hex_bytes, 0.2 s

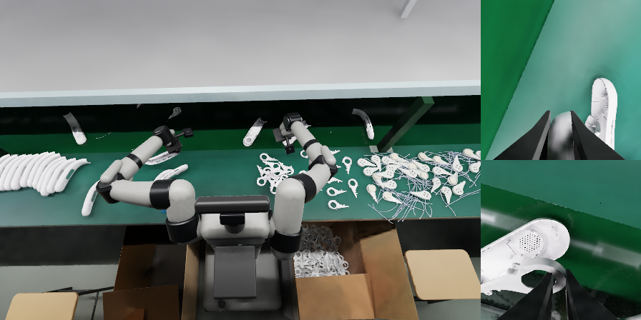R 208 1148 733, 13 94 30, -96 20 -21, 11. L -332 1089 626, 10 99 5, 47 0 -88, 17. Camera 1194, -2 89 46, 100 2 0

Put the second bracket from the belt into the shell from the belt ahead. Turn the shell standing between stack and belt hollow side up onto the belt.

80F7EF8147F57EA7F8FFF7F8807806800800800FFF
